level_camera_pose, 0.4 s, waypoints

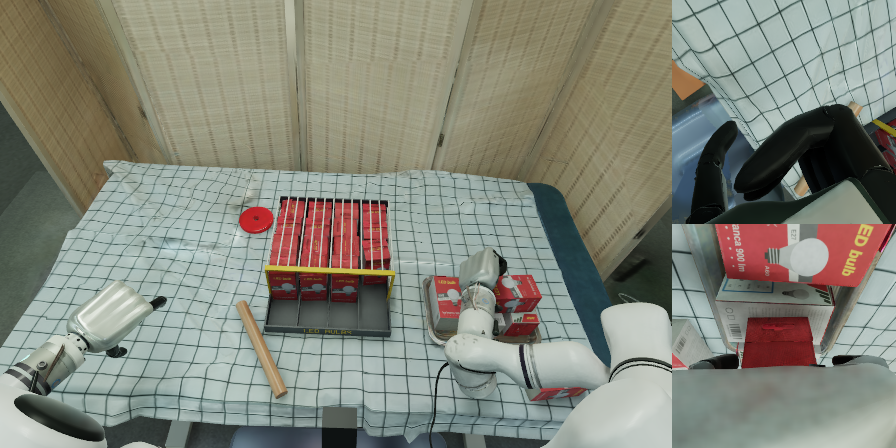R 351 722 454, 49 87 3, -5 -1 100, 83, tips -15 77 134, -25 150 140, -30 84 91, -39 83 66, -55 82 58. L -341 659 329, 7 98 21, 50 -22 84, 86, tips 2 73 138, 14 149 148, 20 81 84, 34 84 73, 49 86 63. Camera 827, 1 75 66, 100 -2 0
R588680364549587503495499600083t500500500i500500500m500500500r500500500l500500500 L415665332507598521550478584086t500500500i500500500m500500500r500500500l500500500

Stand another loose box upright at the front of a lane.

R588681364549587503495499600071t500502499i500497500 L415665332508598521551478584089
